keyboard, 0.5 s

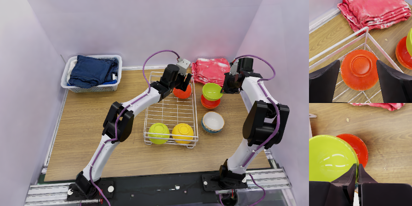R 373 758 594, -7 81 59, 98 15 -9, 5. L 158 741 656, 60 33 73, 77 -2 -63, 67. Camera 896, 0 83 56, 100 0 0

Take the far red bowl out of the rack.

R> f1 x5 L> d1 f1 w1
